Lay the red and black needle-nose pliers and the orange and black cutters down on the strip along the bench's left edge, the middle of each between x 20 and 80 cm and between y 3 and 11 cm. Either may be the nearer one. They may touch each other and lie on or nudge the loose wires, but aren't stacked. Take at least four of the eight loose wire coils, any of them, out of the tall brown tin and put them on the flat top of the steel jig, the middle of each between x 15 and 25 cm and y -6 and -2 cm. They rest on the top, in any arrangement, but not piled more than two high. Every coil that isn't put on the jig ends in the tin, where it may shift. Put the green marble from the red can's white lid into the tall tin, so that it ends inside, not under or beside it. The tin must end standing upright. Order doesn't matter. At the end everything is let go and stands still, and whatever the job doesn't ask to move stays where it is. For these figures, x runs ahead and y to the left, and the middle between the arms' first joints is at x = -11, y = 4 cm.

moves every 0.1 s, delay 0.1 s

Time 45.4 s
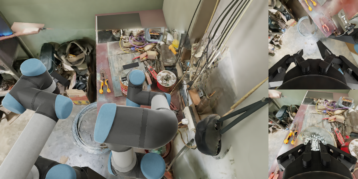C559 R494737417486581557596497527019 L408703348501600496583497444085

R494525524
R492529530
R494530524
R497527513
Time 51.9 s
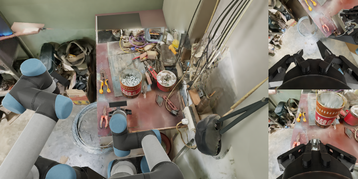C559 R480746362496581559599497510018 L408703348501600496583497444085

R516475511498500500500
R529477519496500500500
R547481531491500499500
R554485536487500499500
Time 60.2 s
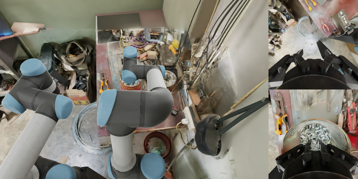C559 R495751415500600500598500521024 L408703348501600496583497444085

R501457497
R501443493500501500500
R503433480501504500536
R504434469501506500536
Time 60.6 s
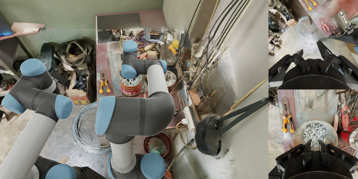C559 R495737413500600499598500520025 L408703348501600496583497444085

R506438459501506500535
R506442458501505500523
R505455465501503500511
R504465473
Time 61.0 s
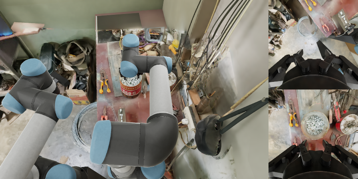C559 R497716399500600499599500514060 L408703348501600496583497444085

R502483487
R502491495
R501498501
R501497500
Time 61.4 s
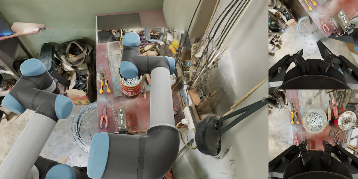C559 R497710394500600499599500513060 L408703348501600496583497444085

R501497500
R501497500
R500498501
hold
hold
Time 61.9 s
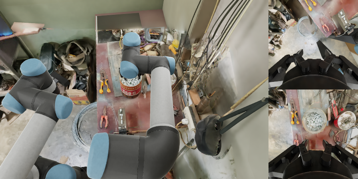C559 R498709394500600500599500513060 L408703348501600496583497444085

hold
hold
hold
hold
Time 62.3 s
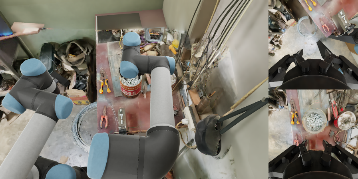C559 R498709394500600500599500513060 L408703348501600496583497444085

hold
hold
hold
hold
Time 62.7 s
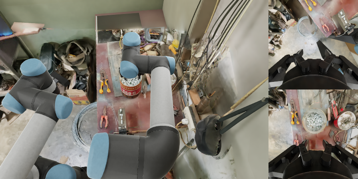C559 R498709394500600500599500513060 L408703348501600496583497444085

hold
hold
hold
hold
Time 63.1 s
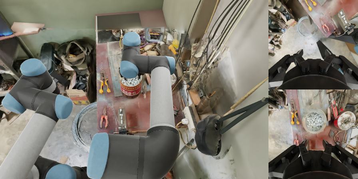C559 R498709394500600500599500513060 L408703348501600496583497444085

done
